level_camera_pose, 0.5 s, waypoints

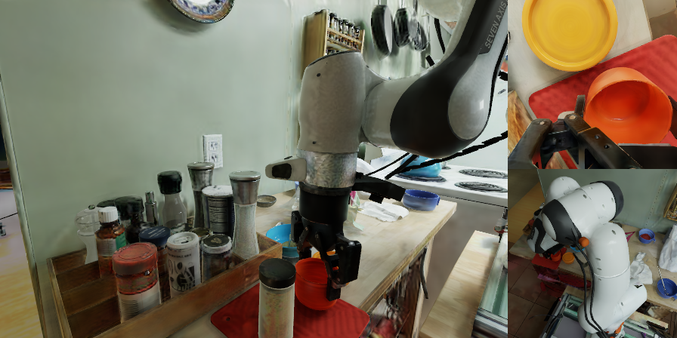R 107 259 361, 0 100 0, 37 0 -93, 73. Camera 303, 0 19 98, 100 -1 0
R527565340500600500537500407073

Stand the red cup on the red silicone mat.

R524566340500600499536499407087
